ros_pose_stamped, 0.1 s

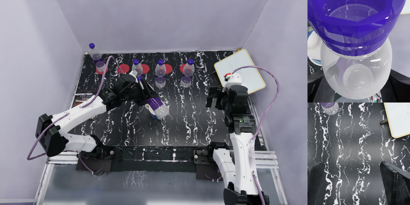R 226 -298 248, 86 2 -51, 2 -100 0, 91. L 237 18 213, 53 -62 -57, 9 -63 77, 58. Camera -214 -38 958, 49 5 -87, 6 -100 -3
right_pose: {position: {x: 0.2256, y: -0.2978, z: 0.2480}, orientation: {x: -0.869, y: -0.009, z: -0.494, w: 0.008}}
right_gripper: {position: 0.0908}
left_pose: {position: {x: 0.2372, y: 0.0181, z: 0.2134}, orientation: {x: 0.873, y: 0.159, z: 0.234, w: 0.398}}
left_gripper: {position: 0.0584}

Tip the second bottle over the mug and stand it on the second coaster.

right_pose: {position: {x: 0.2255, y: -0.2979, z: 0.2479}, orientation: {x: -0.869, y: -0.010, z: -0.494, w: 0.007}}
left_pose: {position: {x: 0.2601, y: 0.0516, z: 0.2272}, orientation: {x: 0.878, y: 0.111, z: 0.289, w: 0.366}}
left_gripper: {position: 0.0183}
